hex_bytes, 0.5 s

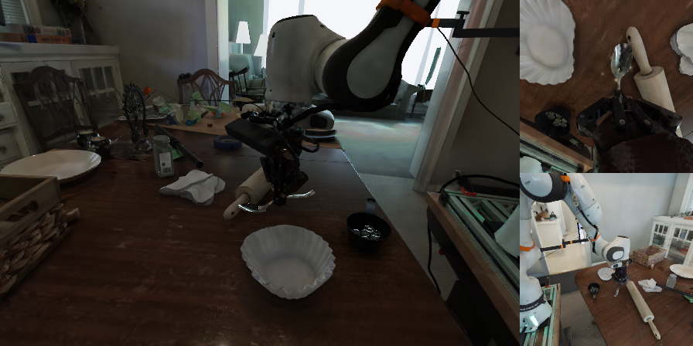R 57 294 506, 0 100 1, -56 -1 83, 10. Camera 334, 2 42 91, 100 -5 0

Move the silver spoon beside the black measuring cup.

8047FD806800800800FEA
